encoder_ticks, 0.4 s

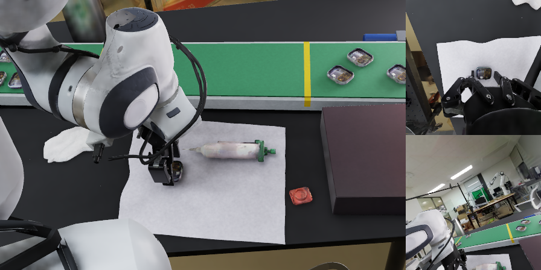R joints 22 18 -17 -152 32 168 65, 402 -16 19, 0 1 -100, 100 -3 0, 61. Camera -123 -204 748, 63 14 -76, 9 -99 -11
2295,2255,1852,315,2416,3962,2785,61

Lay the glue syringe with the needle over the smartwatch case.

2356,2179,1723,311,2287,3888,2845,61
